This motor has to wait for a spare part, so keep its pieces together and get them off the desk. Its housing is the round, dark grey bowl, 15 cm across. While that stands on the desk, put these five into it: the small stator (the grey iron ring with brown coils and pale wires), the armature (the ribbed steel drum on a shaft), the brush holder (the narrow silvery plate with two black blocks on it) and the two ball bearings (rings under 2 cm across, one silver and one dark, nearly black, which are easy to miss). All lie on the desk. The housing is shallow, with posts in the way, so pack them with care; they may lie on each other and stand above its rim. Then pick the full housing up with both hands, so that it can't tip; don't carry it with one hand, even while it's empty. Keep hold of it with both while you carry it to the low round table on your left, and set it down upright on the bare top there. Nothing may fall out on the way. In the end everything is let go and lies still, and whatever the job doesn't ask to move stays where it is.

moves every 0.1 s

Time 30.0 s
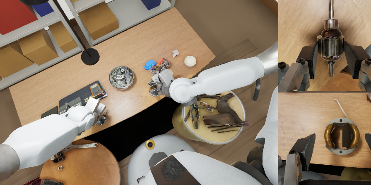C574 R519701313474590534580501560070e621598305 L447714271505599512592500461037e421562221

L513465527
L516459539e523473511
L514459542e526473513
L513466542501497500490
L512474540502492499490
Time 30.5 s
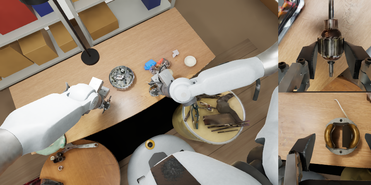C574 R519701313474590534580501560070e621598305 L455697288506599512594499465037e430553225

L509484531502484499490
L506490523502477498490
L506494517502476497490
L507496518502476497490
L508497519502476497490
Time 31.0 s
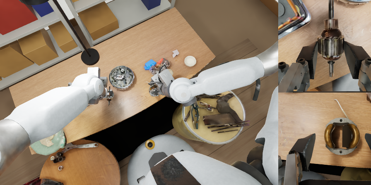C574 R519701313474590534580501560070e621598305 L458693298504598517600494506037e431555228

L507497520502475497490e490517501
L507498520502475497490e484523499
L509499520503475496490
L509498520503475496490
L511499519502474495490e465584486
